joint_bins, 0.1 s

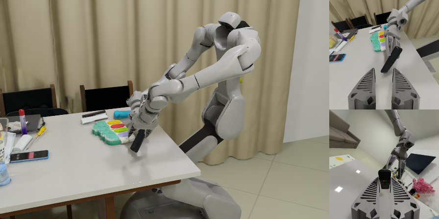R joints -63 -31 -41 -70 2 44 41, 493 99 117, 19 97 -14, 78 -6 62, 38. L joints -10 65 117 -82 -44 -12 -58, 540 177 136, 7 -66 -75, -98 8 -16, 67. Camera 969 1680 827, -33 -88 -34, -94 35 0

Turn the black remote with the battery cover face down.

129 131 128 132 138 124 133 68 130 129 127 132 132 117 129 143
